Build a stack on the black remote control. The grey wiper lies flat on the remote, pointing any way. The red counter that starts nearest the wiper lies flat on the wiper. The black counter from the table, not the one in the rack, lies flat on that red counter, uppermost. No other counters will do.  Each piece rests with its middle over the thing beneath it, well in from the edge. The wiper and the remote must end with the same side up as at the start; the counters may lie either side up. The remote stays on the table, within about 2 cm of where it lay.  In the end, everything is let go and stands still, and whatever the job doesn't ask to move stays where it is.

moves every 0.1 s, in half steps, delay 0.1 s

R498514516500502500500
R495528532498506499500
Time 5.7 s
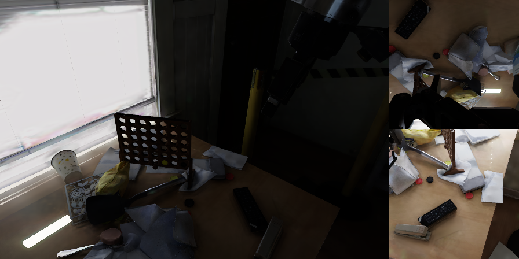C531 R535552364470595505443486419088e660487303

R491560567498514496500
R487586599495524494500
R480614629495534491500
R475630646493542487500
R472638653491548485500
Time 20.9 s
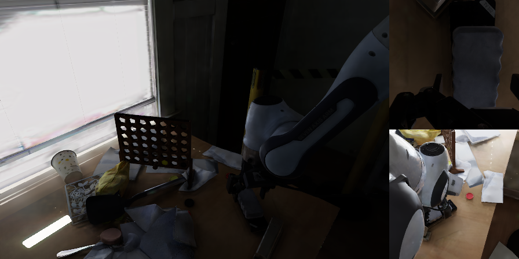C531 R543647399499600501401499486082e612504346

R483434593498462496487
R475450633498446496500
R470488659498434496500
R463524671496426495500
R458572652494434495500
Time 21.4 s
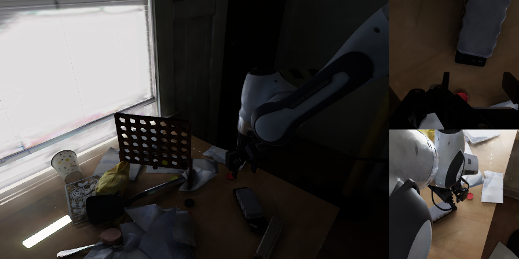C531 R541636417498600503408500460068e614505349

R455606632494442495500
R460616588495462496500
R465614554495476496500
R471588528496488499500
R474562518497492500500
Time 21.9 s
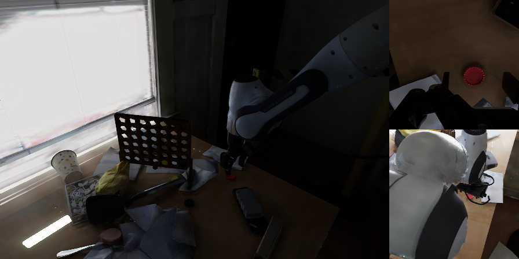C531 R538653435501600501423501436068e608521363

R478538516
R483524515
R486516515
R487512513
R487510513
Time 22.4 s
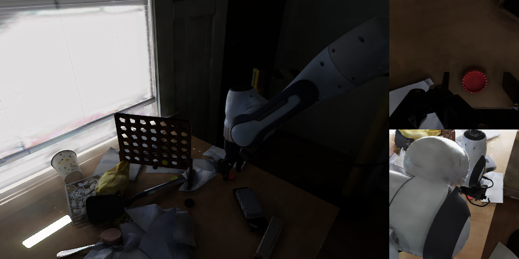C531 R536657435501600500424501435068e606525365

R489510511
R489512511
R490512510
R494510508
R496506505
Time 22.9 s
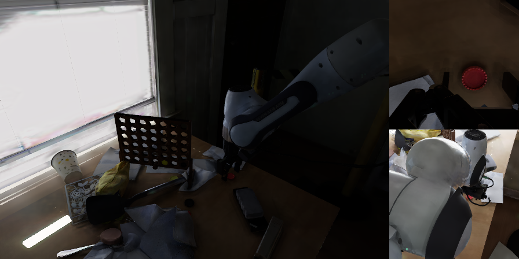C531 R535658436500600500425500434068e606527366

hold
hold
R501494496
R502494497
R504496495
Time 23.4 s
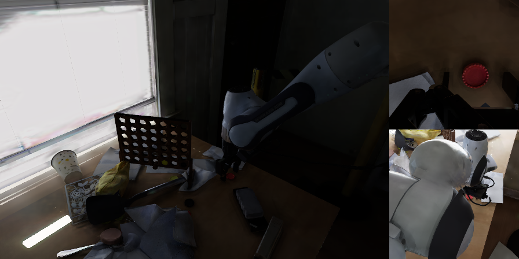C531 R534659437500600500425500434068e605528367

R505496496
R505496496
R505496496
R505496496
R505496496
R504496498
R504496498
R502496497
R502496497
R502498497
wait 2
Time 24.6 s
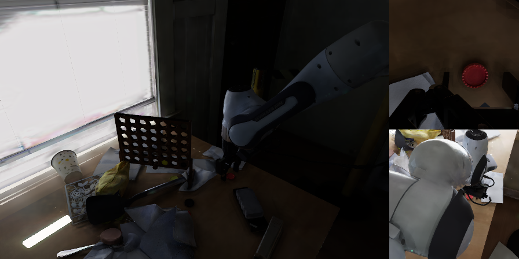C531 R535658437500600500425500434068e606528367

hold
hold
hold
hold
hold
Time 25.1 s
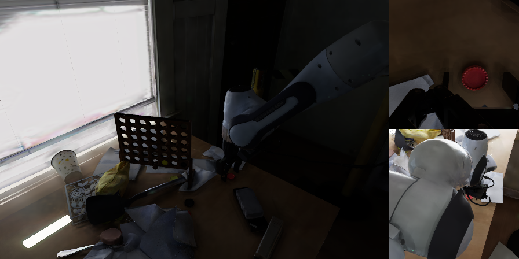C531 R535658436500600500425500434068e606528367

R499500502500502500460
R500502500500502500460
R500502500500502500460
R500502500500502500460
R500502500500502500460
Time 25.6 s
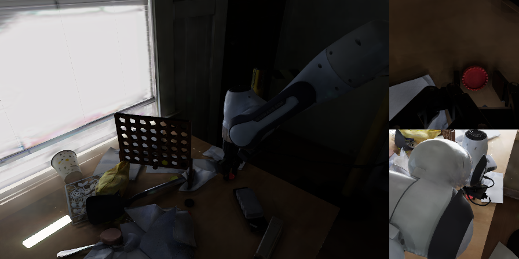C531 R535658436500600500425500434040e606527366

R500502500502502501465
R498482499500502500470
R498464499500502500470
R499424494500504500470
R504388485500508500490
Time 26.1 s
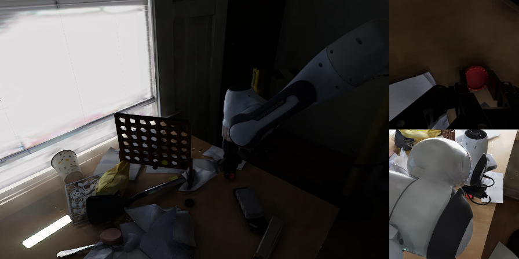C531 R535656437500600500425500434031e606526365

R512366456498520499490
R519358426497528500490
R529382385497536500490
R538408357497542500490
R547454336496544499490
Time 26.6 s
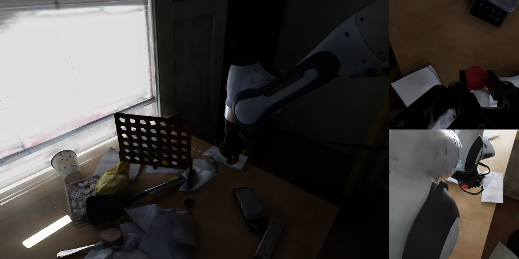C531 R535635429500600502417501445031e611512356

R547490329497546500490
R543530351499542502490
R537558371500536503490
R528568412499528504490
R518566448499520504490
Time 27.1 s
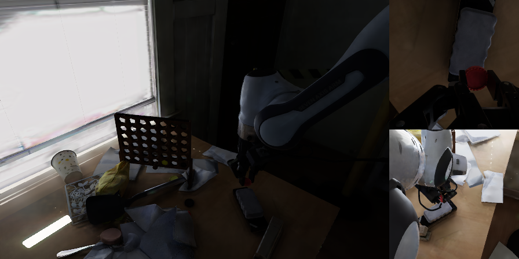C531 R542637399502600500405502468031e616501343

R507552478499514504490
R499540494499508504490
R490532503500506503490
R485528503
R485522503
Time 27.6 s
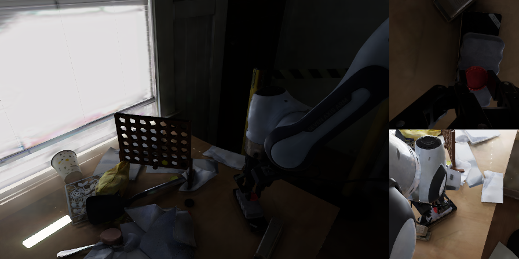C531 R545643396502600500404502473031e616501342

R482518504
R484514505
R485512506
R485512506
R485512506
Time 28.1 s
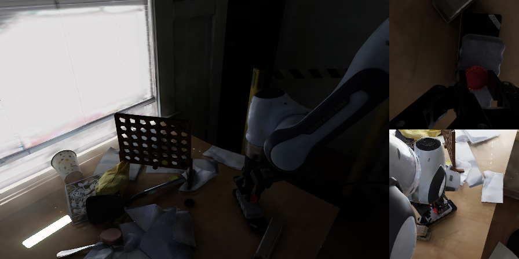C531 R545644396502600500404502473031e615501343

R486512505
R486508505
R489504504
R492500504
R496498502
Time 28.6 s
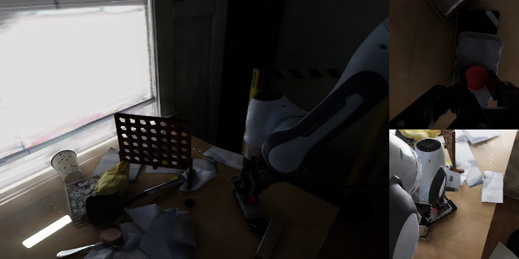C531 R543645397501600500403501474031e614502343

hold
hold
hold
R502498497
R502498497
R502498497
R502498497
R502498497
R502498497
R502498497
R502498497
R502498497
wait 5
R503500500
R504502498
R504504498
R504504498
R503504500
R503504500
R503504500500500503538
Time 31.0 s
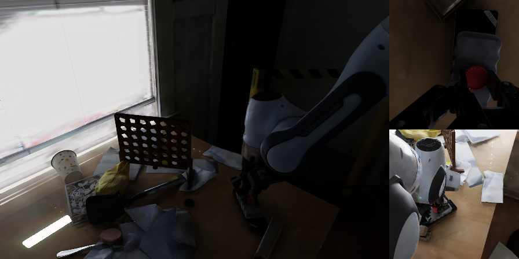C531 R543646396501600500403501474031e613503344

R503504500500500503538
R502504501500500503538
R499502504502498501529
R498500506502498501519
R499500504502498501510
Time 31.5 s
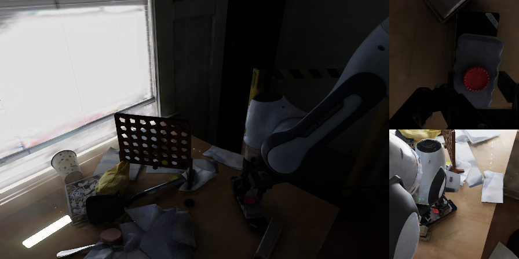C531 R544646396501600500403501474062e614503344

hold
hold
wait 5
R494482501
R489462501
R450446509500508500500
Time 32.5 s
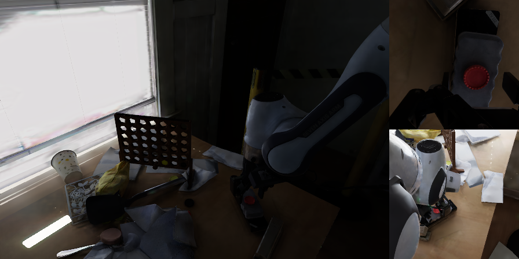C531 R543645396500600500404500474068e613503343

R412434515498516499500
R372442522497526498500
R342460524497534498500
R322492526497538498500
R314522530496542495500
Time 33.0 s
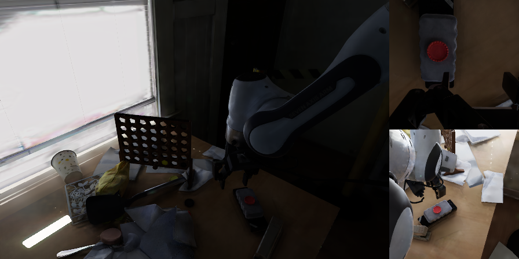C531 R527633399498600502402498483068e611504343

R326552534495538494500
R339572537496532495500
R383596533496522495500
R423610527498516493500
R455610518498510493500
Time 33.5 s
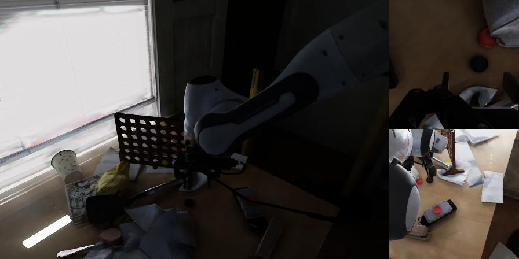C531 R500642403498600500400498499068e595521348

R475602513499508494500
R478578508500508497500
R478558508501508498500
R479540507503506500500
R481528505503506500500
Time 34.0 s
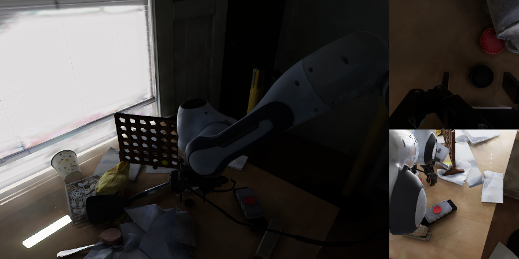C531 R499655404500600499400500501068e590531351

R482520504503506500500
R484514505503506500500
R484512505501506498500
R486512505501506498500
R486512505501506498500
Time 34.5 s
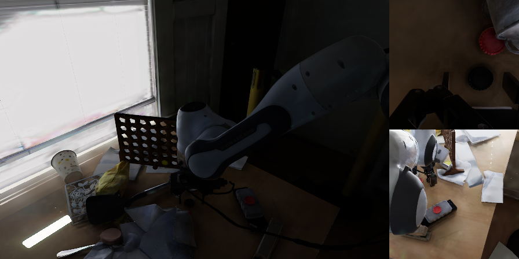C531 R499657404500600499400500500068e589533351

R488512503501506498500
R489512501
R493508499
R497504500
hold
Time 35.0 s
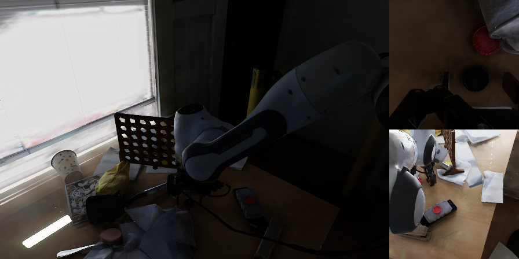C531 R497659404500600500400500503068e587535351

R504496501
R504496501
R504496498
R504498498
R502498497
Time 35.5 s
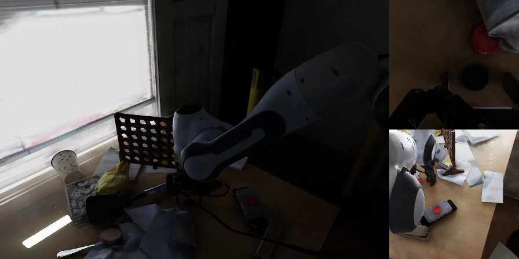C531 R497659405500600500400500503068e587536351

R502498497
R502498497
R502498497
R502498497
R502498497
R502498497
R502498497
R502498497
R502498497
R502498497
R501496498500500500460
R499496502500500500460
R499496502500500500460
R500496503500500500460
R500498503500500500460
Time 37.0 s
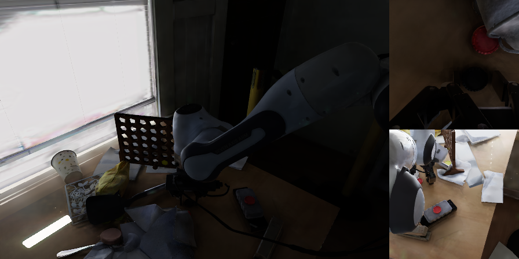C531 R497658405500600500400500503035e587536351

R500498503500500500465
R502478501500500500470
R500456500500500500470
R500416500500500500470
R501384498
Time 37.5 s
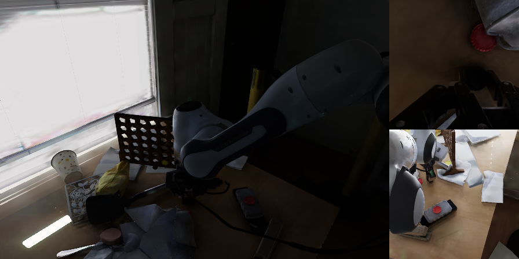C531 R496655405500600500400500503031e588534350

R522380482
R545390464
R593420443
R631444430
R663470434
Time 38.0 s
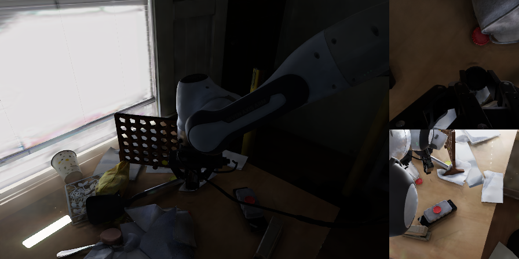C531 R504636400501600499400501503031e597518346

R680486445
R686506470
R683518490
R648530506504498505490
R609538514504496505490
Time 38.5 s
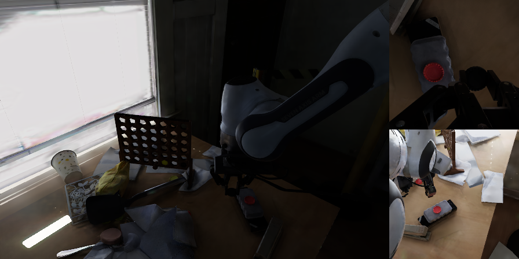C531 R532636394503600499400503505031e610503340

R563536514504496505490
R530534511504496505490
R505526509504498505490
R494520511504498505490
R489514514504498505490
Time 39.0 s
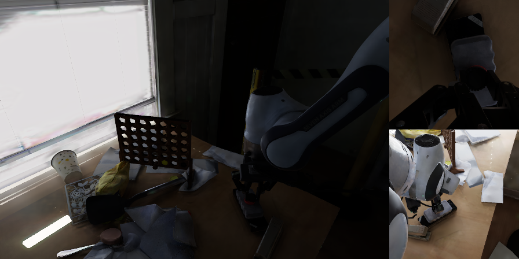C531 R545642394503600499400503505031e614501340

R488512516504496505490
R488512516504496505490
R488510516504496505490
R488510516
R488510516
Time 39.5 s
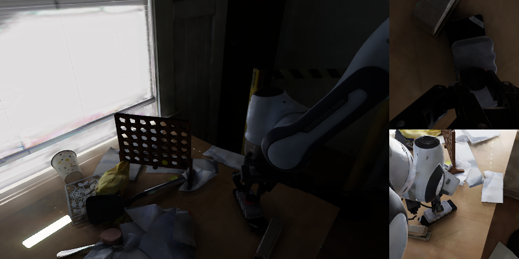C531 R544643395502600499400502504031e614501341

R489510514
R493510509
R494506508
R494502505
R493498502
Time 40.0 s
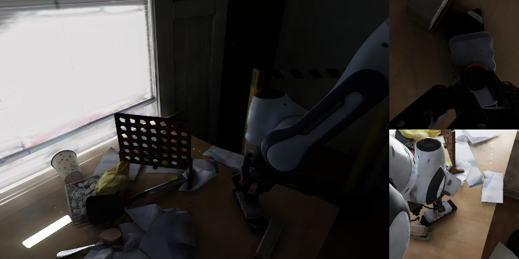C531 R544644396500600500400500503031e613501341

R494496501
R497498500
R500498497
R501500498
hold
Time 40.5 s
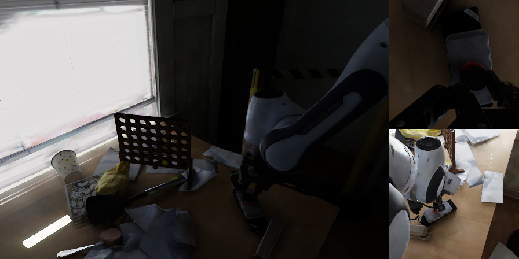C531 R543644397500600501400500503031e613502341

R504502498
R505504496
R504504495
R504504495
R502504497
R502504497
R501502498500502500538
R501500498500502500538
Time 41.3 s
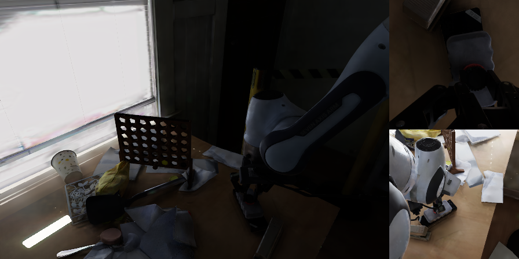C531 R543645396500600500400500503031e613502341

R501500498500502500538
R501500498500502500529
R501500498500502500519
R501500498500500500510
hold
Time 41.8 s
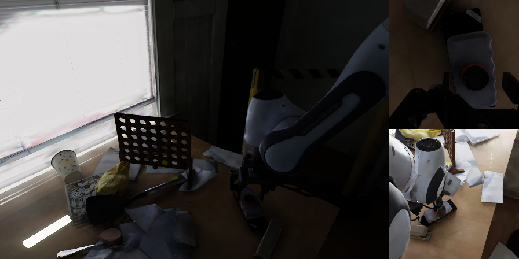C531 R543645396500600500400500503068e613502341

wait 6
R501478498
R501458498
R501416498500500500520
R502376497500500500520
R502360497500500500518
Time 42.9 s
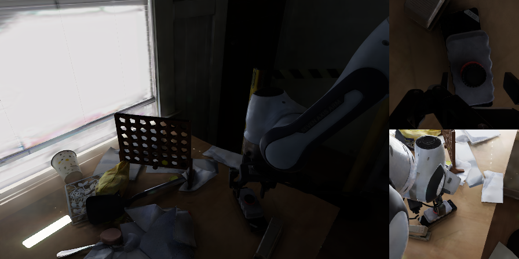C531 R543641396500600500400500503075e614501340

R505358496500500500508
R511392496
R512428497
R512462497
R511484499
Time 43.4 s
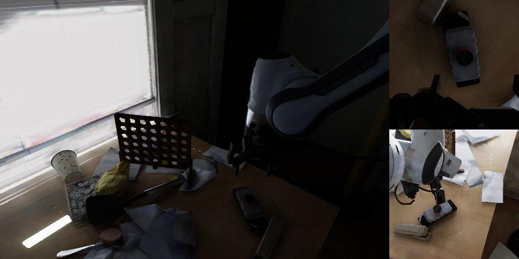C531 R542621396498600500400498503088e623494334

R510494497
R508494499
R508494499
R507494501
R506492502
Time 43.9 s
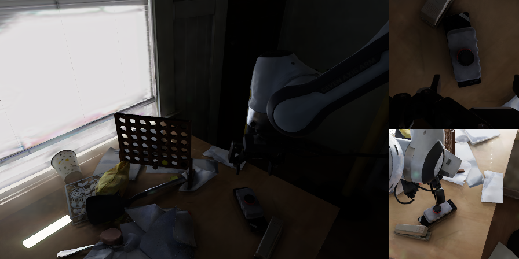C531 R543621396499600500400499503088e624494333

R504492501
R503492502
R502496501
hold
hold
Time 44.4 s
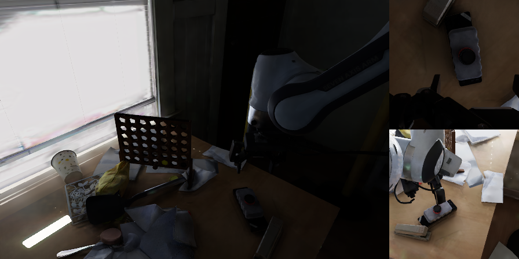C531 R543620396500600500400500503088e625493333

hold
hold
hold
hold
hold
